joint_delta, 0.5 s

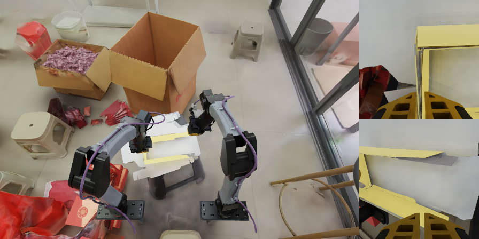R joints 11 105 88 -73 -30 1, 316 -85 644, -10 49 -86, 14 -85 -50, 0. L joints -18 91 62 -61 0 -28, 256 145 579, 0 0 -100, 17 -98 0, 3. Camera -113 -43 1435, 54 1 -84, 1 -100 -1

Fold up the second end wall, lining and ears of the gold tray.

R506652664499500509500 L500500500500500500497
